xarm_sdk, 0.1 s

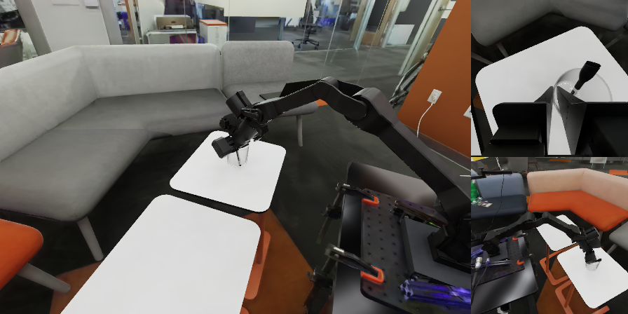R 584 -218 91, 51 -24 -82, -41 -91 2, 4. Camera 312 417 574, 29 -74 -60, -91 -40 6
arm.set_servo_cartesian([583.9, -217.8, 91.3, 178.7, -34.4, -23.2])
arm.set_gripper_position(41)

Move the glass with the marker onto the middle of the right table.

arm.set_servo_cartesian([584.3, -218.6, 86.9, 178.7, -34.6, -23.3])
arm.set_gripper_position(0)
